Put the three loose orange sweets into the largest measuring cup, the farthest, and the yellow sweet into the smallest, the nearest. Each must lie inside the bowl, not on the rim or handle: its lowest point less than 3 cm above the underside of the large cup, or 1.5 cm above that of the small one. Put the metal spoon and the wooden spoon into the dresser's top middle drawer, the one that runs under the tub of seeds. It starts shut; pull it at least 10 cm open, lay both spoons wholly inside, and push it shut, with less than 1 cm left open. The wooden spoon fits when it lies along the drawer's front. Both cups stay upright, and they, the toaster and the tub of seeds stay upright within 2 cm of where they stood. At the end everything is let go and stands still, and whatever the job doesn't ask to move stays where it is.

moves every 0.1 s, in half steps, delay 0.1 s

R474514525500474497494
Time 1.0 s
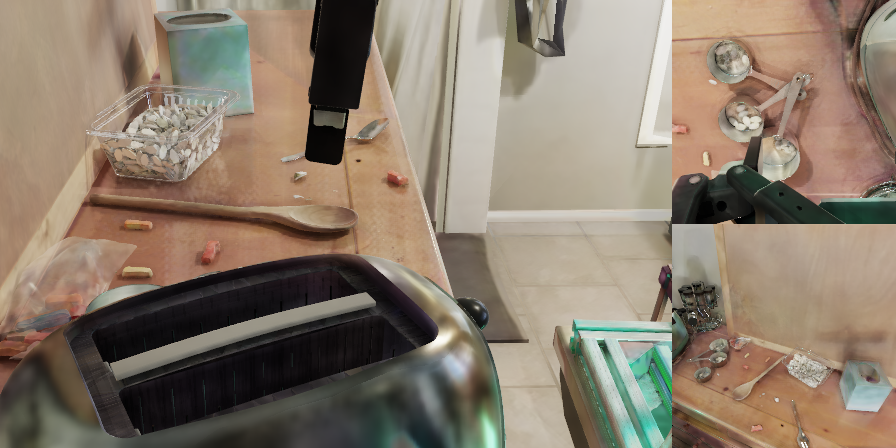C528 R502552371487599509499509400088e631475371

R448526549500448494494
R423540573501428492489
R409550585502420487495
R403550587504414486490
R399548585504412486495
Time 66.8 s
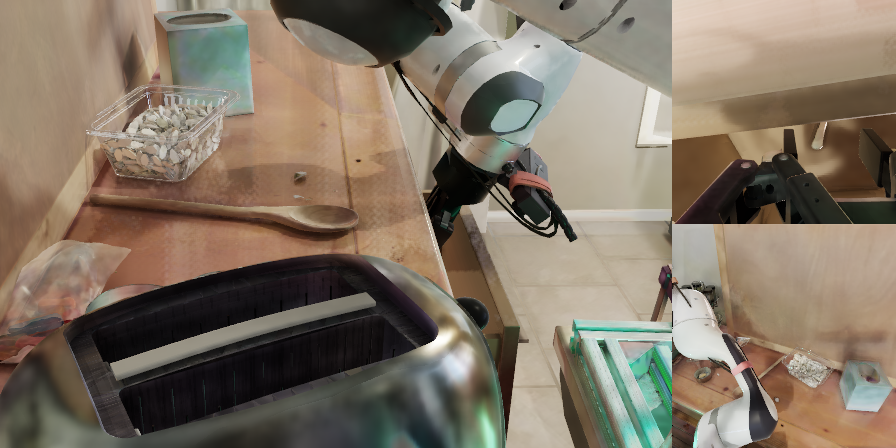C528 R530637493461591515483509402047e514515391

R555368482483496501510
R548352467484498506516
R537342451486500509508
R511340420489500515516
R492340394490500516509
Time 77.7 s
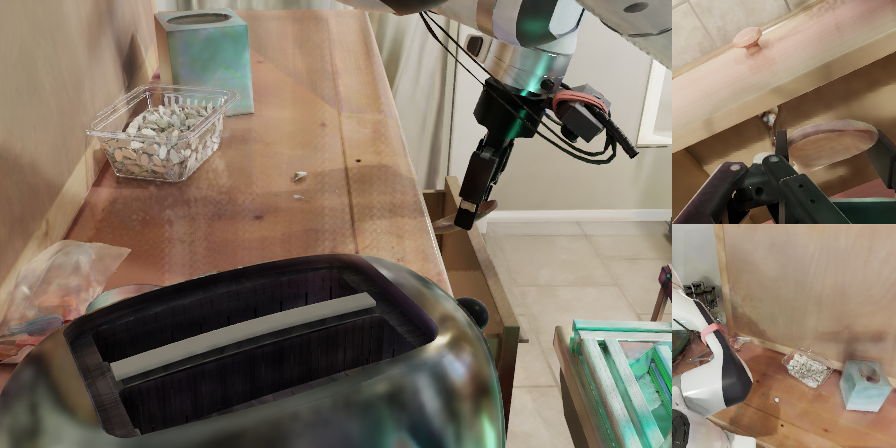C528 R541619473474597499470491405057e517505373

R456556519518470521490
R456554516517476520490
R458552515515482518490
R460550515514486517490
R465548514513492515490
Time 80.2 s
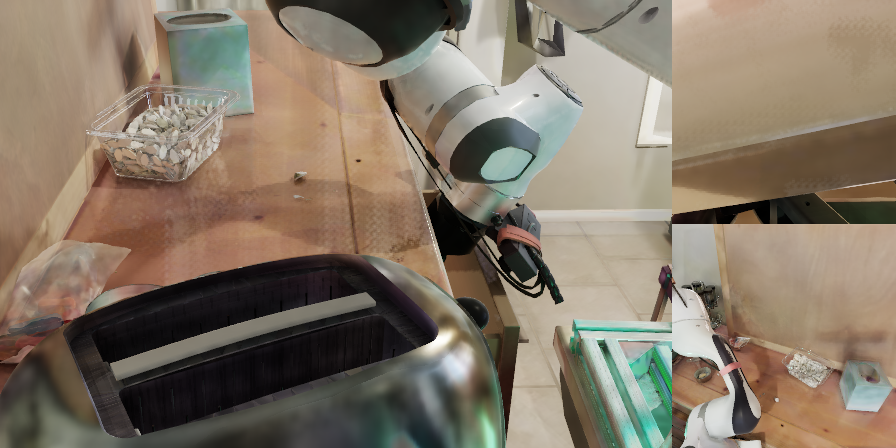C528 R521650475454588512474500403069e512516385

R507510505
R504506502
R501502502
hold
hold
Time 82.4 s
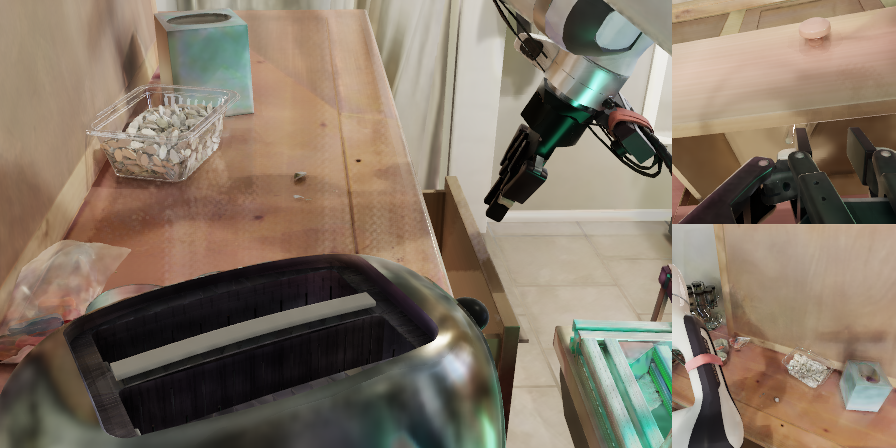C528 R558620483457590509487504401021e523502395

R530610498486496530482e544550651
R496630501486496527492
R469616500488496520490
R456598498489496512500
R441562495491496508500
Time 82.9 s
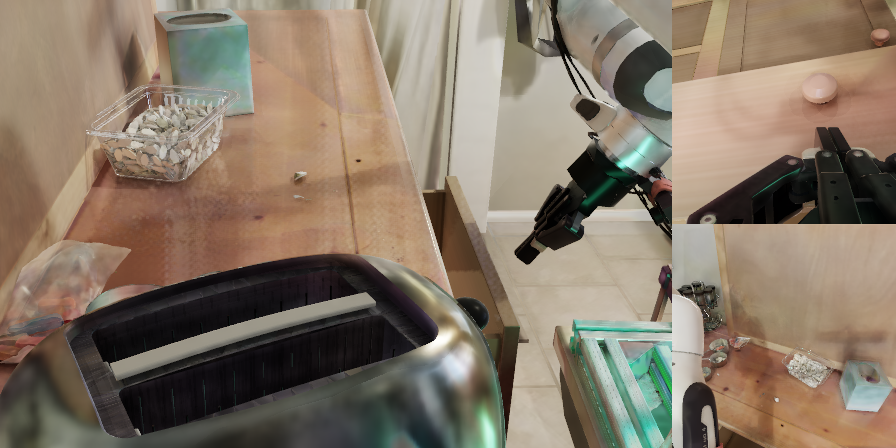C528 R562640483444583505487497401001e530508417

R428534492493496504500
R444512492494498502500e469522476
R464500491494502502500e476514478
R482496491494504502500
R494496492494504502500
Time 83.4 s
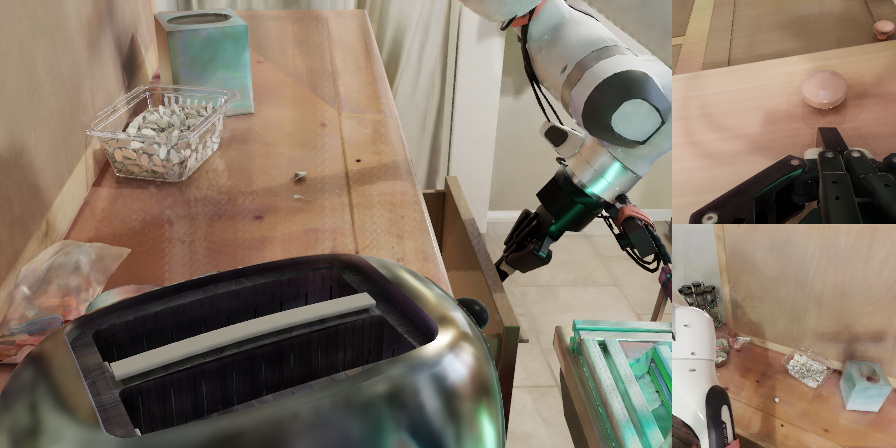C528 R554645483443582503490496401001e528513418

R496494493494504502500
R496494493494504502500
R496494493494502502500
R496494493
R498496494
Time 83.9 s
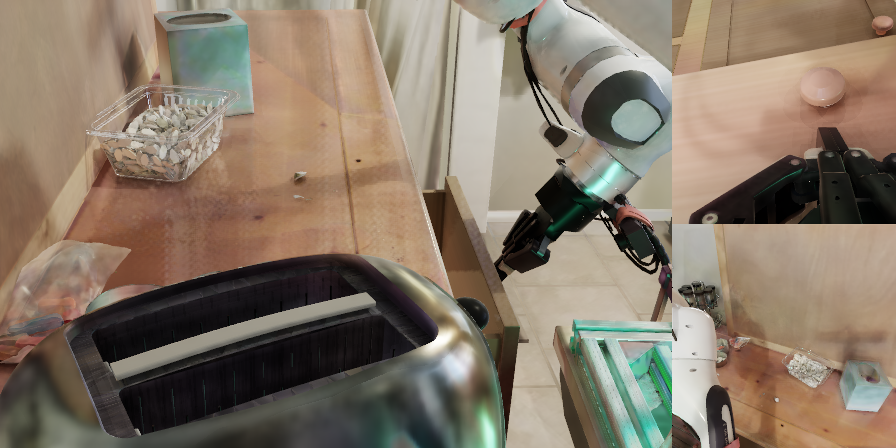C528 R553645483442582502488494401001e527513418

R499498493
R500500494
R500500494
R502500496
R502498496
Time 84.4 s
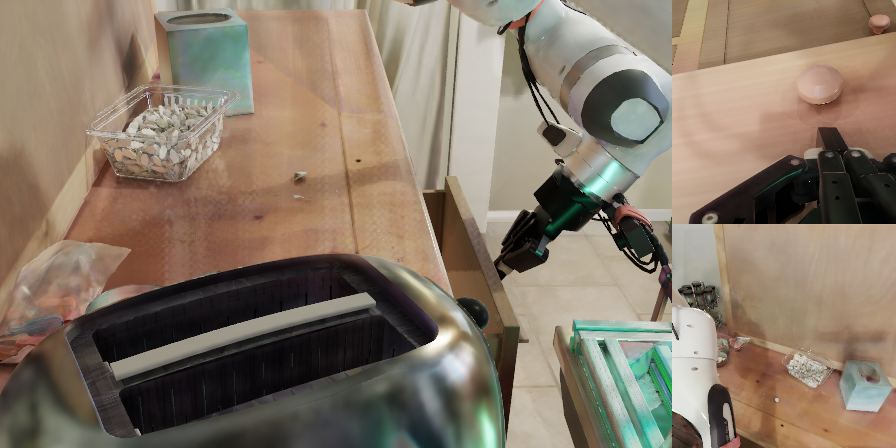C528 R553645482443582502488494401001e526514417

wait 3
R458498496502500509500
R418498496503500516500
R383498494504502523500
R354498495505504530500
R337494493505504530500e489484468
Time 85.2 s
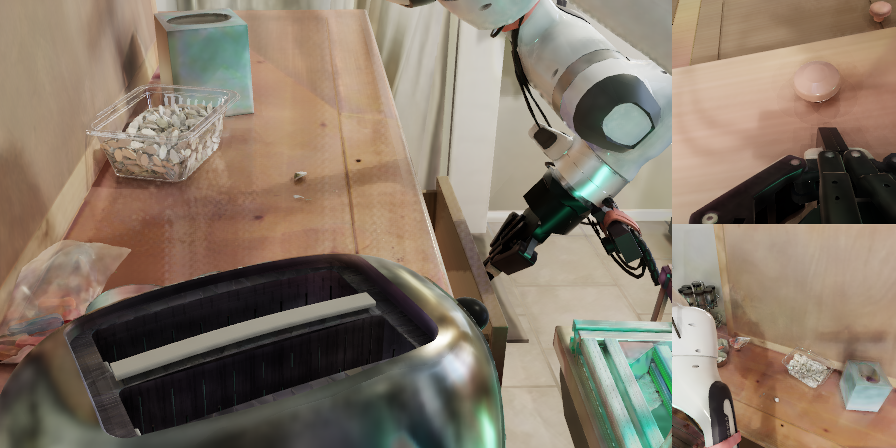C528 R545645482438578502489494401001e525514415

R335492493505504530500e486486465
R346490494502502521500
R357490495500502516500
R382490500499502511500
R402492504501504507500
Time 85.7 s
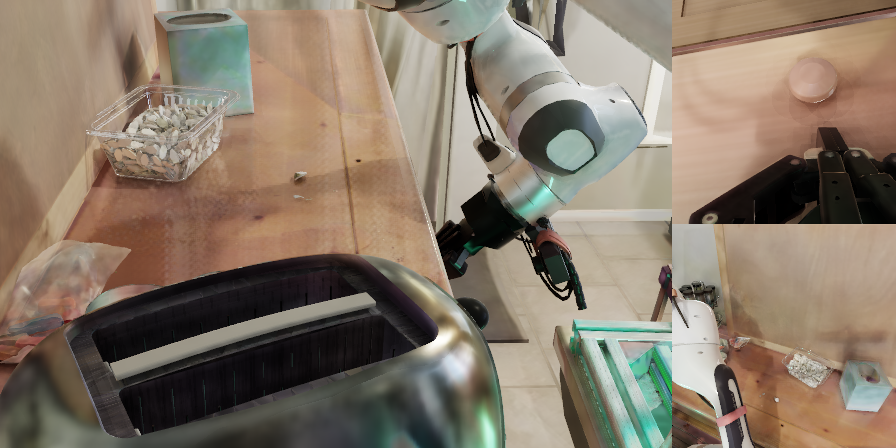C528 R521645479430571503490493401001e521514408

R418494509502504506500
R428494511502506506500
R444494511501506504500
R457494510501506504500
R461494512502504506500
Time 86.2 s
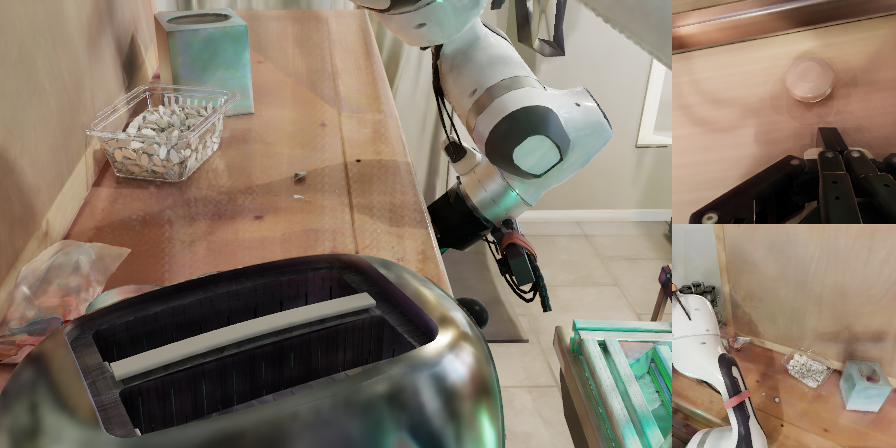C528 R514645479430571502489493401001e520513405

R462492511502504506500
R462492511502504506500
R462492511502504506500
R462492511502504506500
R462492511502504506500
R499480514504504502519
R537466516507504496519
R574448516509502492537
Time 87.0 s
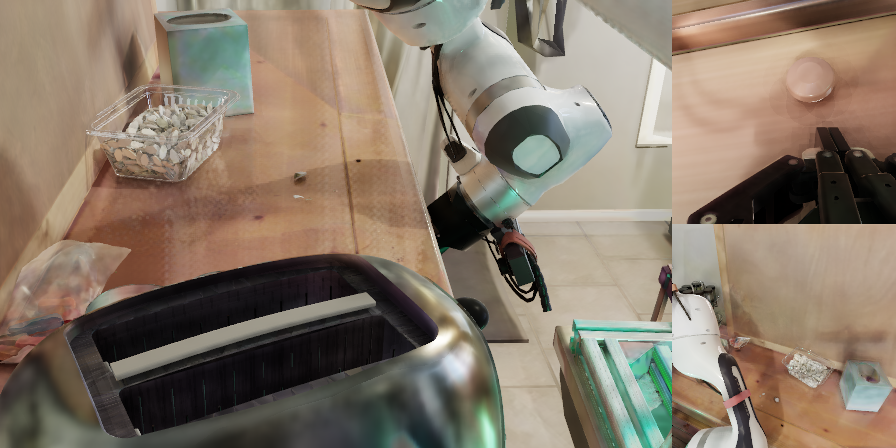C528 R515644479430571503489494401012e520512405

R605436513509502489527
R616422507511502488539
R616412501511500488530
R574432495508500494521e524450485
R535458492506498498512e515464487
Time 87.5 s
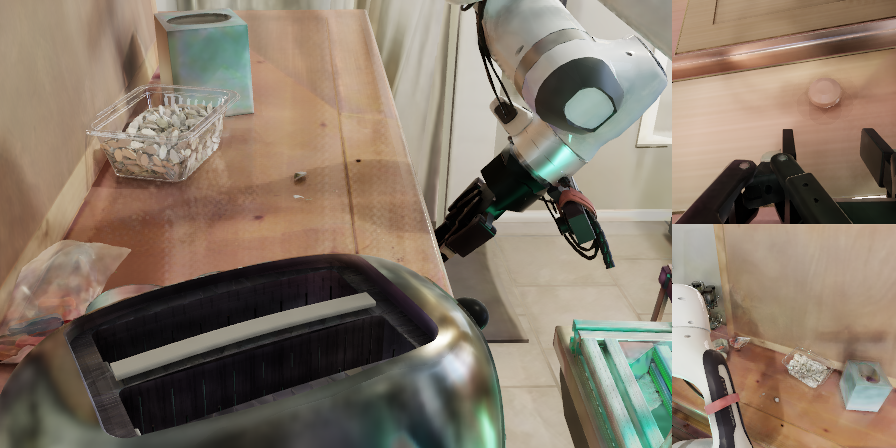C528 R537632483438578508487499401058e523506404

R504482489
R494498490
R494500492
R497500497
hold
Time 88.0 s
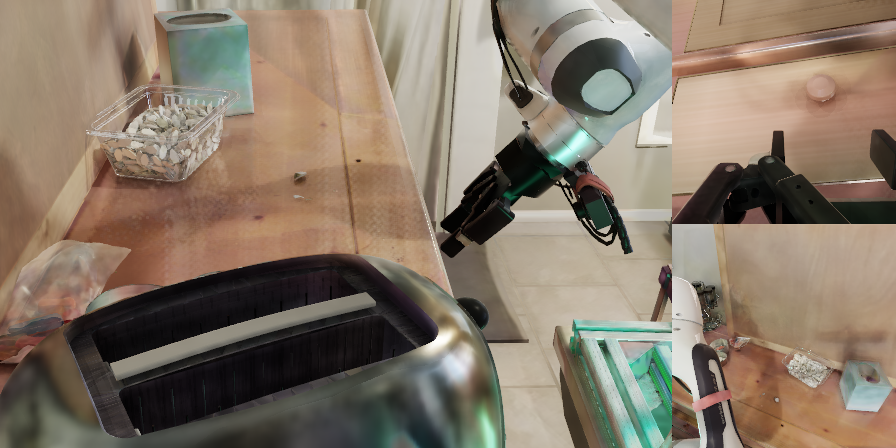C528 R537630482437578508488500401061e524503403

hold
hold
hold
hold
hold
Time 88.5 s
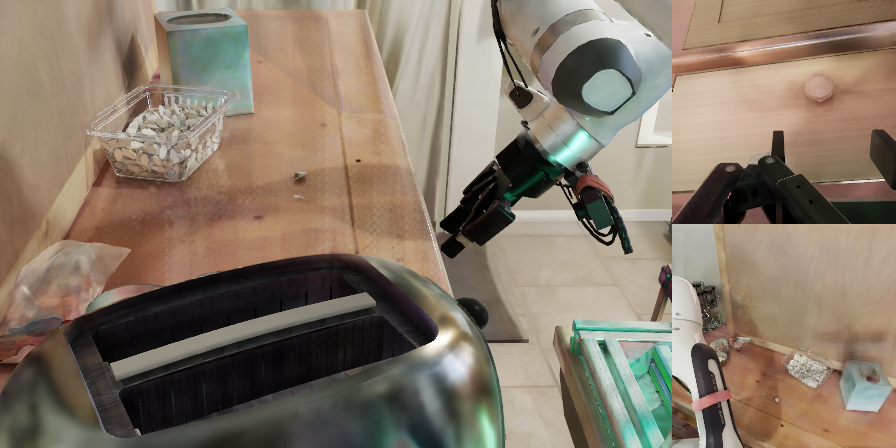C528 R537630481437577508489501401061e524503402

hold
hold
hold
hold
hold
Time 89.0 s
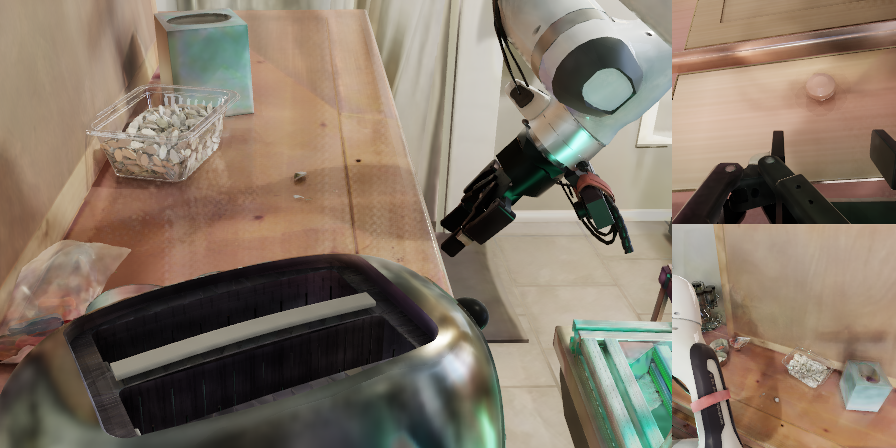C528 R538629482437577508488501401061e525502403

hold
hold
hold
hold
hold
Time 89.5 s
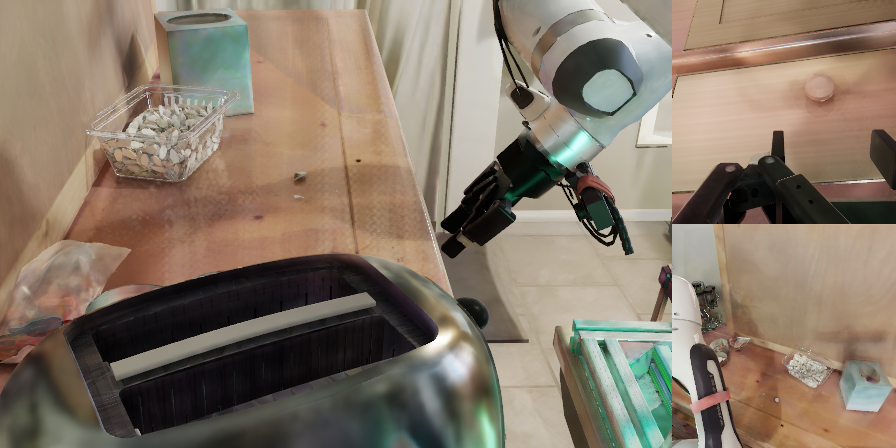C528 R538630481437577508488501401061e525502403

hold
hold
hold
hold
hold
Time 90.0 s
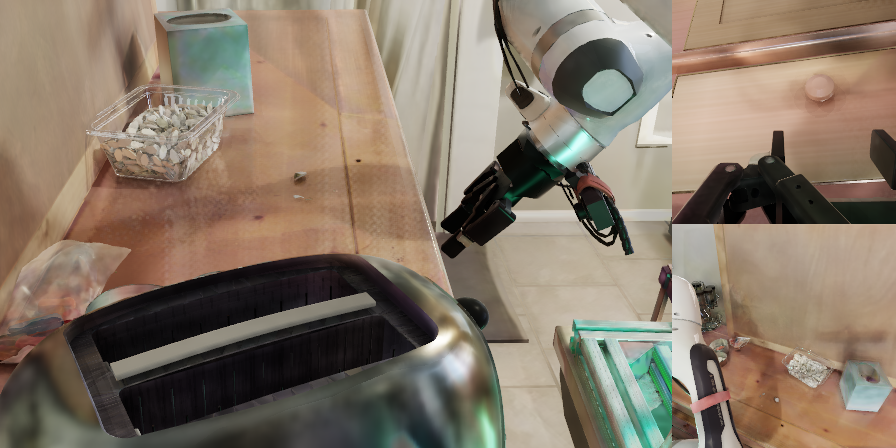C528 R538630482437577508488501401061e525502403

hold
hold
hold
hold
hold
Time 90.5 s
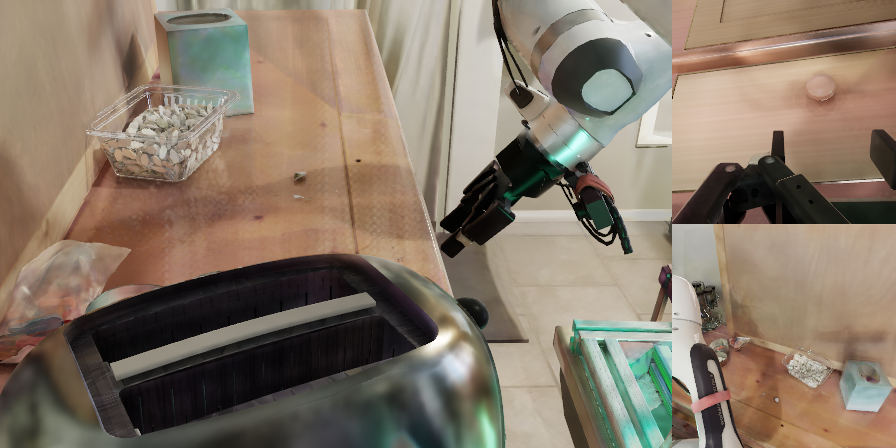C528 R537630482437577508488501401061e525502403

done
